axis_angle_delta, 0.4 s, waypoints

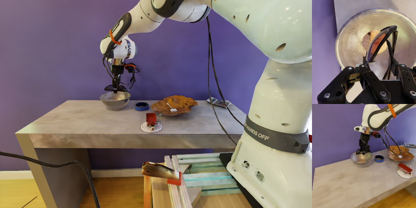R 646 485 115, 9 17 -98, -99 6 -9, 47. Camera -288 311 387, 92 -8 -37, -9 -100 0

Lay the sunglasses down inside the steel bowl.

position: 0.8 0.5 -2.3; rotation: 0.19 0.97 -0.15 0.4; gripper: 0.6
